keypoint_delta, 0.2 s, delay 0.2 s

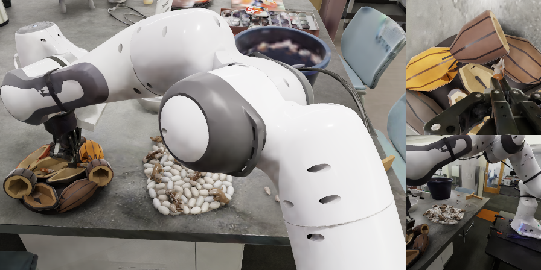R -310 631 630, 1 100 -4, -9 -4 -100, 6. Camera 717, 1 65 76, 100 -1 0

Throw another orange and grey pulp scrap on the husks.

R489510514502498530495500488
